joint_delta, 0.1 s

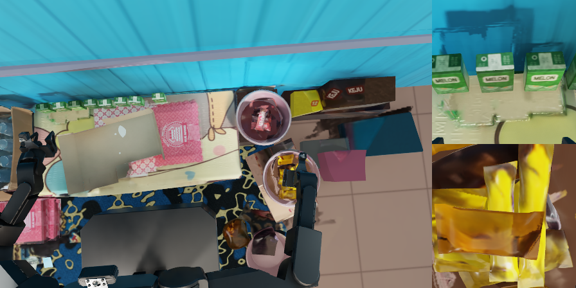R joints -8 77 29 -66 -83 7 66, 284 -643 89, 0 0 -100, -21 -98 1, 73. L joints 33 -50 -43 102 54 35 -40, 534 324 201, 82 0 -57, -1 -100 -1, 59. Camera 342 -328 1377, 9 0 -100, -8 -100 -1

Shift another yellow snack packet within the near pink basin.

R493484499518510510497499 L500500500500500500500501
